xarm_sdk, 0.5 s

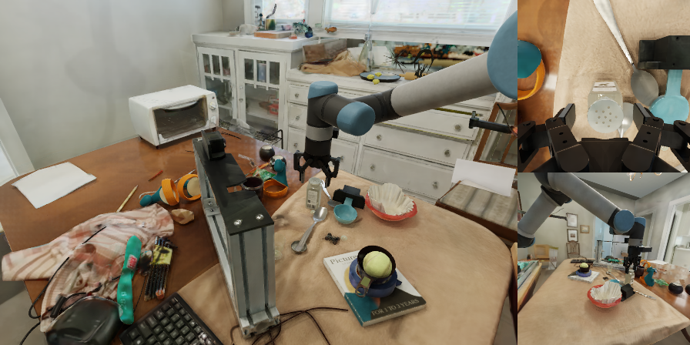R 749 -73 98, 0 0 -100, -92 -40 0, 66. Camera 302 568 594, 63 -58 -52, -68 -73 -3
arm.set_servo_cartesian([749.0, -73.1, 98.1, -179.8, 0.1, -66.6])
arm.set_gripper_position(664)

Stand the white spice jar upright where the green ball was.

arm.set_servo_cartesian([748.0, -72.9, 71.1, -179.9, 0.2, -66.4])
arm.set_gripper_position(624)
